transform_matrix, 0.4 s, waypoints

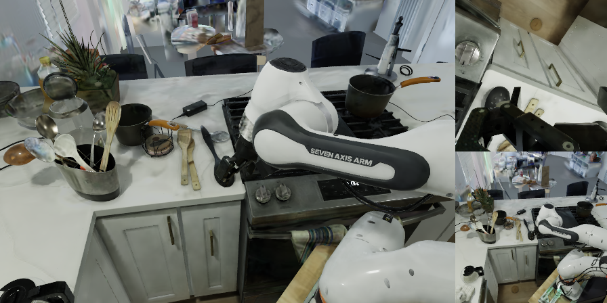R 344 14 204, 25 9 -96, 17 98 14, 85. Camera 6 438 756, 50 -58 -65, -75 -66 0
matrix: -0.952 0.172 0.251 0.344 0.200 0.975 0.093 0.014 -0.229 0.139 -0.963 0.204; gripper: 0.085

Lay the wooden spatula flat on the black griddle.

matrix: -0.821 0.440 0.363 0.502 0.419 0.897 -0.139 -0.028 -0.387 0.038 -0.921 0.132
